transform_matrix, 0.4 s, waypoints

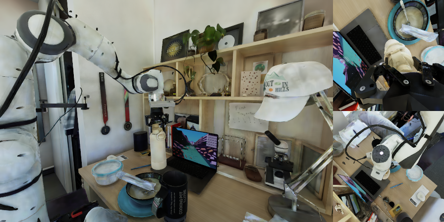R 555 55 290, 0 -3 -100, -94 35 -1, 69. Camera 95 -559 500, 65 75 -12, 75 -66 -1
matrix: -0.353 -0.936 0.000 0.555 -0.935 0.353 -0.033 0.055 0.031 -0.012 -0.999 0.290; gripper: 0.069

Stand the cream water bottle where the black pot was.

matrix: -0.355 -0.935 -0.003 0.625 -0.935 0.355 0.003 -0.087 -0.002 0.004 -1.000 0.287; gripper: 0.029
